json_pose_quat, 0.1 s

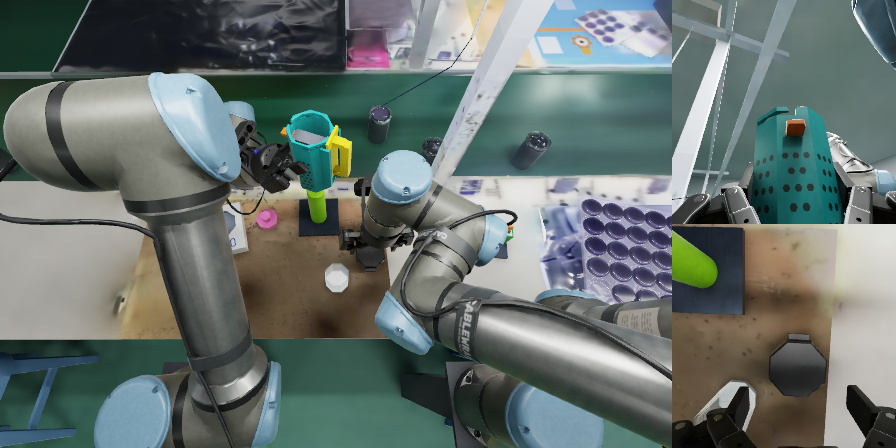R 312 -69 83, 3 3 -100, 8 -100 -3, 88. L 400 50 327, -30 -63 71, -91 40 -3, 69. Camera 72 7 749, 41 1 -91, 0 -100 -1
{"right": {"position": [0.312, -0.069, 0.083], "rotation": [0.015, -0.999, -0.041, -0.018], "gripper": 0.088}, "left": {"position": [0.400, 0.050, 0.327], "rotation": [0.772, 0.194, -0.325, 0.510], "gripper": 0.069}}

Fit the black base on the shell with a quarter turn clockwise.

{"right": {"position": [0.320, -0.071, 0.070], "rotation": [0.000, -1.000, -0.003, 0.003]}, "left": {"gripper": 0.029}}
